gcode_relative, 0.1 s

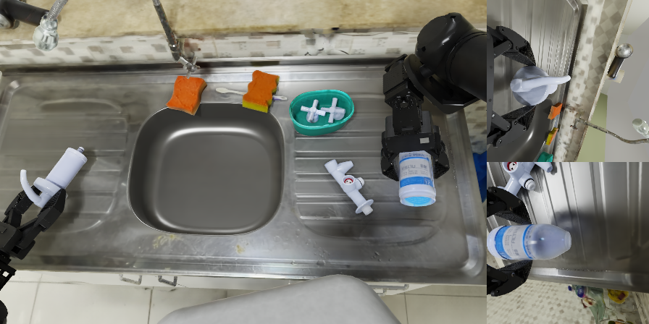R 435 -273 64, -30 -31 -90, -4 -94 34, 64. L 402 513 76, 92 -35 -19, -28 -90 33, 74. Camera 145 -8 852, 38 11 -92, 4 -99 -10

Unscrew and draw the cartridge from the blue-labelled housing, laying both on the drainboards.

T1 G91 G1 X0.0 Y0.3 Z-5.9 A0.0 B0.0 C0.0 S23.6
T2 G91 G1 X0.2 Y-0.2 Z-6.1 A0.0 B0.0 C0.0 S33.1
